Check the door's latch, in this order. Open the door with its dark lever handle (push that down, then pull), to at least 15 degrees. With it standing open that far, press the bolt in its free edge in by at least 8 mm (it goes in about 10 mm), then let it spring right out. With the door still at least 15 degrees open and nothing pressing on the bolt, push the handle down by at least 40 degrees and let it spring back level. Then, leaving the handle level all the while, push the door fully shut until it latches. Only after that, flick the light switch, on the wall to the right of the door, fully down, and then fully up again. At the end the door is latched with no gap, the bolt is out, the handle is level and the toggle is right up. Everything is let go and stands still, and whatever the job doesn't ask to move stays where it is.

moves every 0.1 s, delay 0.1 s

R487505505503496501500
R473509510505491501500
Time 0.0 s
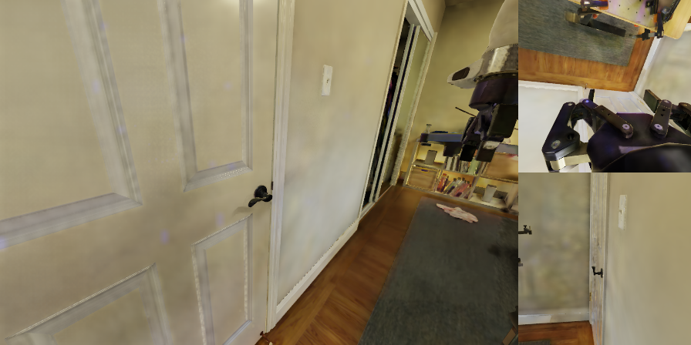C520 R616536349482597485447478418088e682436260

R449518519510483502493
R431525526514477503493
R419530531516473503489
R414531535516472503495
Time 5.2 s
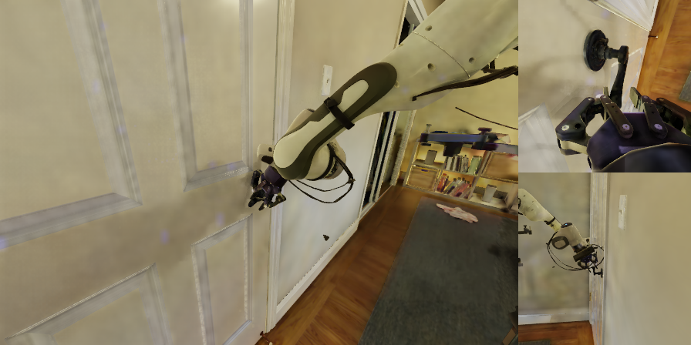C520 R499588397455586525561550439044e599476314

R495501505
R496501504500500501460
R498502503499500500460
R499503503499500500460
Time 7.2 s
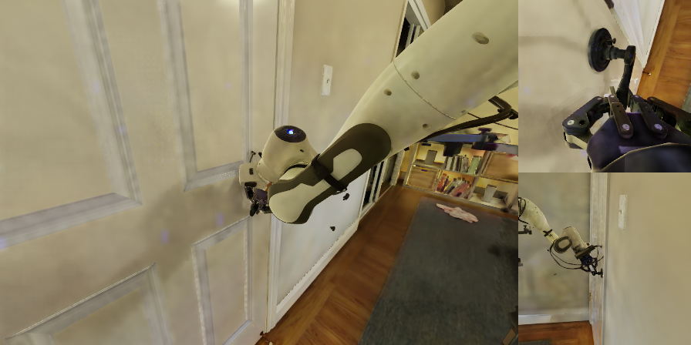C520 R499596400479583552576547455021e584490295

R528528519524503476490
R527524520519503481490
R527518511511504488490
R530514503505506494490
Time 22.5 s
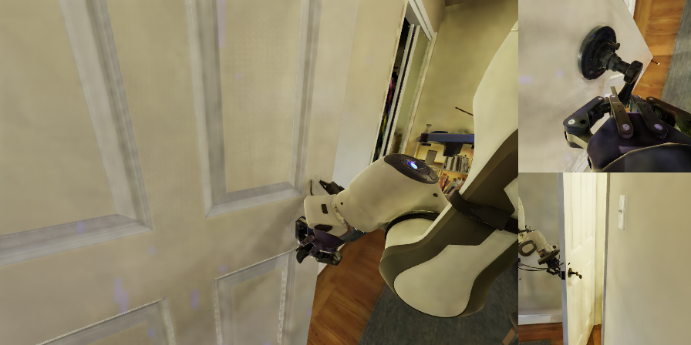C520 R530600355468585542562553442018e595463282

R496464486483517517490
R498465487486513514490
R500474487490508509525
R501481487494504505525
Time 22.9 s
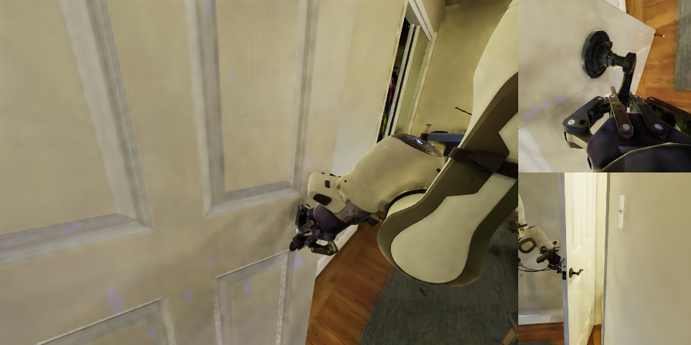C520 R528592355459584536540552424019e603457291

R502485487496501502525
R503488488498499501518
R506490490498499500509
R508491492
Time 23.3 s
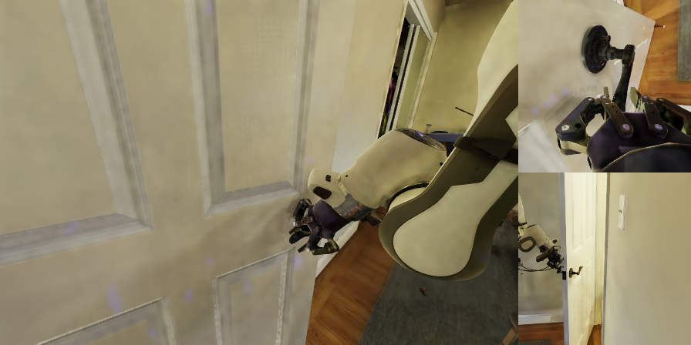C520 R526591353458584535537551422044e605455292

R508491494
R508493495
R506496497
R504499499
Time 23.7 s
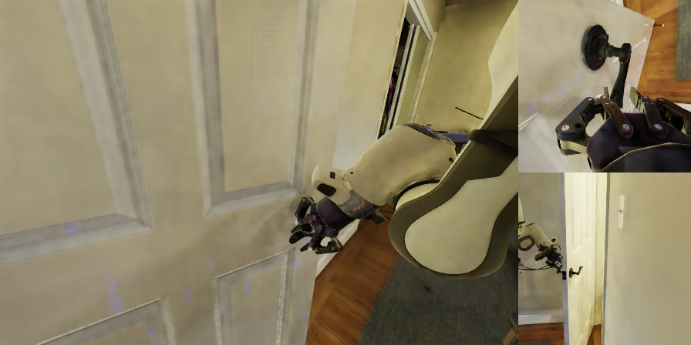C520 R528588351457584534537551422044e607453292

R502502500
R500503501
R505490497
R510478493
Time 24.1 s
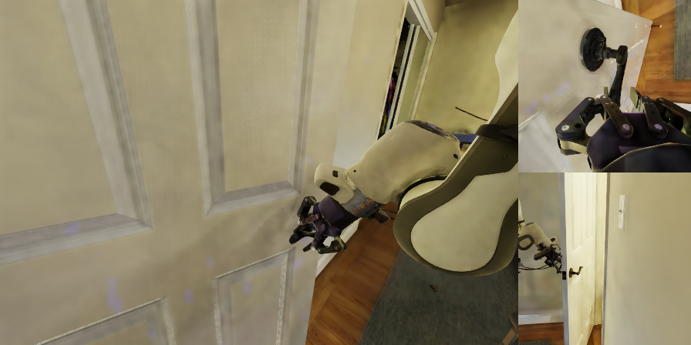C520 R529588351458584534538550422044e609451291

R518463488501499500500
R523451484502498499500
R522450497508489498484
R519453510514480497484
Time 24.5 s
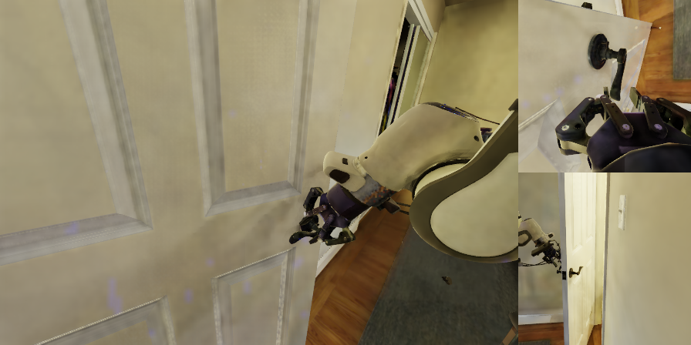C520 R533577349457583535540552424042e615446288

R515462526518474497472
R512469538521471496482
R504478541517478498472
R494486537512486500479
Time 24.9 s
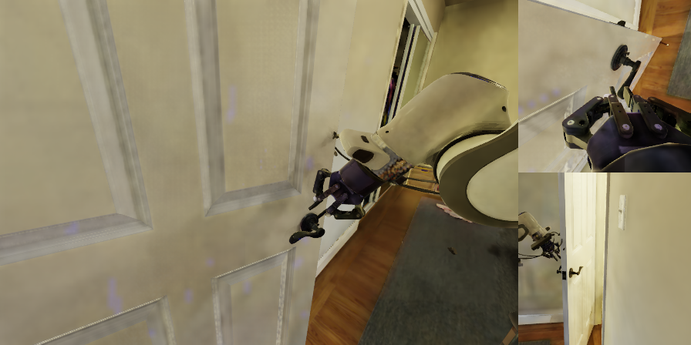C520 R537568356453581536557559443017e624441288

R486492526508492501488
R479494519505495502500
R478498516504497502500
R479501516504498502500
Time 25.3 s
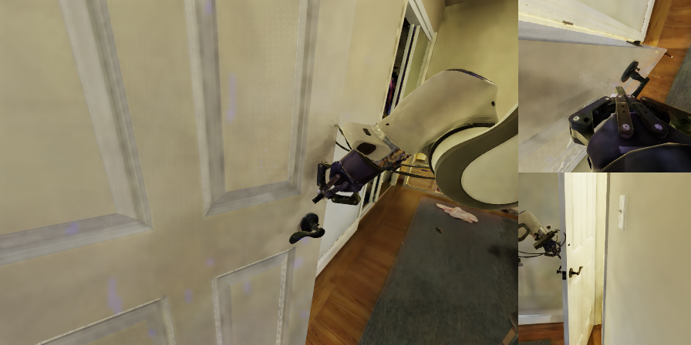C520 R538565363451579537561562451000e627440292

R480504517503499502500
R480505518503499502500
R480504520503500502500
R479504522503500502500
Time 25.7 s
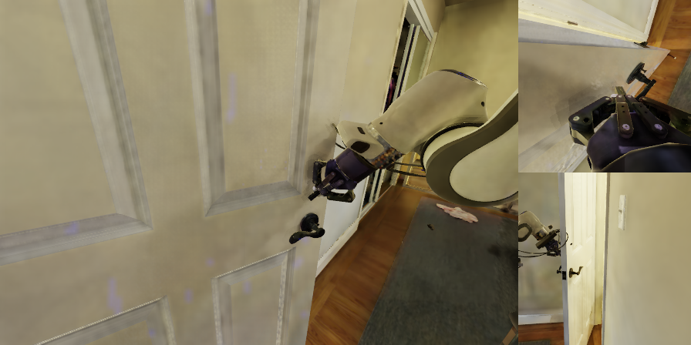C520 R536565366450578538561563452000e625442293

R475504526503501503500
R472504531503501503500
R465504540503502504500
R460504546503503504500
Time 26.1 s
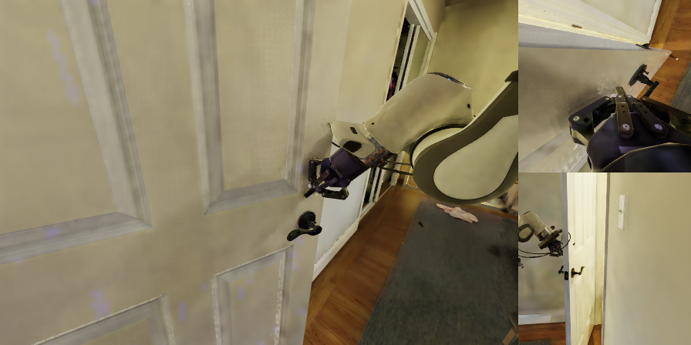C520 R534565370450577539560564452000e623443295

R454504553504504504500
R450504557504504505500
R447504559504504505500
R445505559504505505500
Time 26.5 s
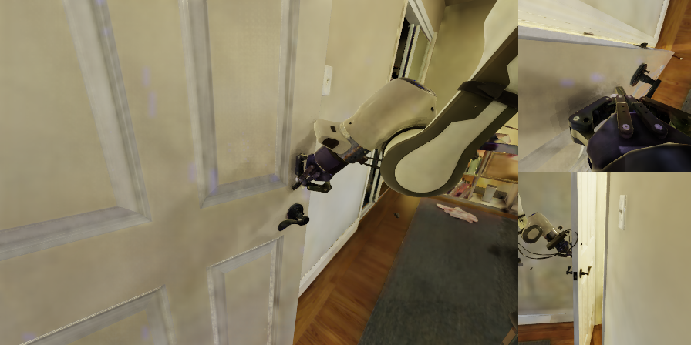C520 R525564384450575543557566451000e617449301

R445506555504505505500
R446507550504504505500
R450509544503504505500
R454510540503504504500
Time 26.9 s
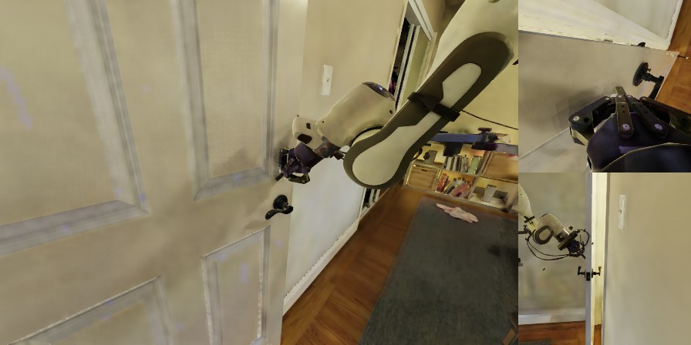C520 R516563396449572547553569451000e612456306

R459511535502504504500
R461511531502503504500
R465510527502503503500
R467510524502503503500
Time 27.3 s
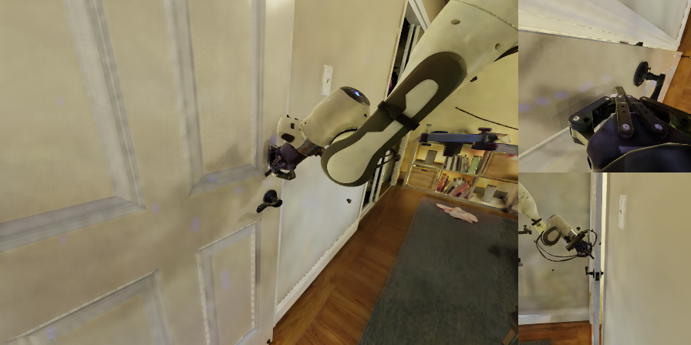C520 R508563405449570550550571451000e607462309

R470510520501502503500
R472510517501502503500
R474510515501502503500
R475510514501502503500
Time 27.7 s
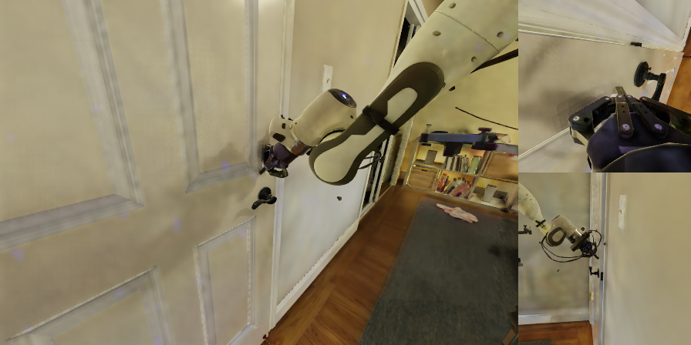C520 R503563410450569552549572451000e604467311

R479510510
R482510507
R485510505
R486510503
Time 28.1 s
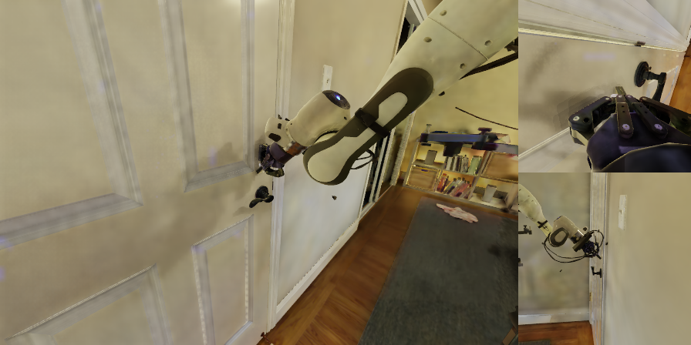C520 R501563412450569553548573451000e603469312

R487509503
R488508502
R490506501
R493503501
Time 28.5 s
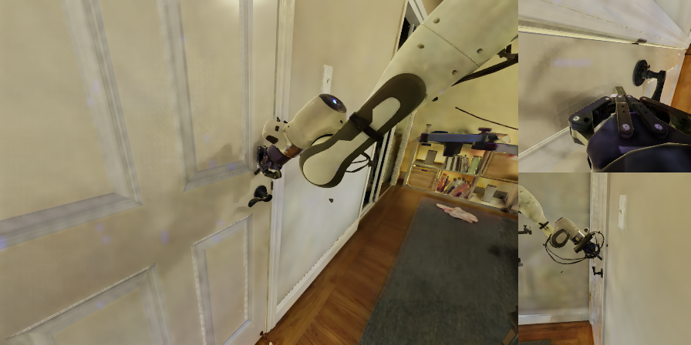C520 R499566413449568553546573450000e601472313

R497499501
R500497501
R501496501
R501496501
